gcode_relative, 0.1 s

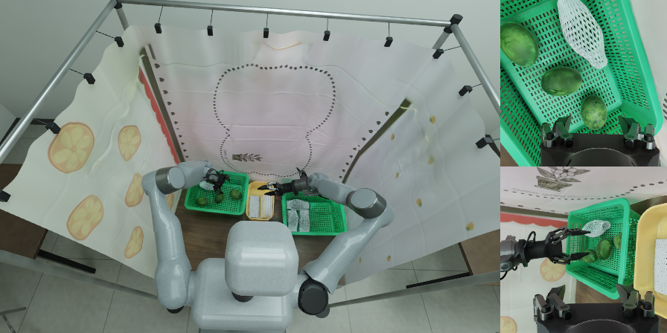R 499 -77 258, 7 86 -51, 5 -52 -85, 79. L 573 123 138, 15 -29 -95, 85 -45 27, 73. Camera -86 -4 1468, 52 0 -85, 3 -100 2

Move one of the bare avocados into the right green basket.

T1 G91 G1 X0.0 Y0.0 Z0.0 A0.0 B0.0 C0.0 S79.4
T2 G91 G1 X-0.4 Y-4.8 Z-7.7 A0.4 B0.0 C-0.4 S74.0
